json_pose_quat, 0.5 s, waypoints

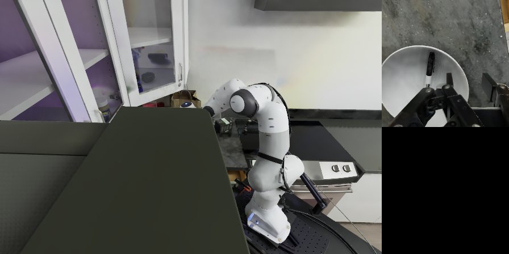R 591 -52 113, 1 -10 -99, -47 88 -9, 45. Camera -127 609 989, 59 -55 -59, -68 -73 0
{"arm": {"position": [0.591, -0.052, 0.113], "rotation": [0.008, 0.245, -0.968, 0.049], "gripper": 0.045}}

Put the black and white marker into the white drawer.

{"arm": {"position": [0.656, -0.083, 0.100], "rotation": [0.004, 0.188, -0.982, 0.014]}}
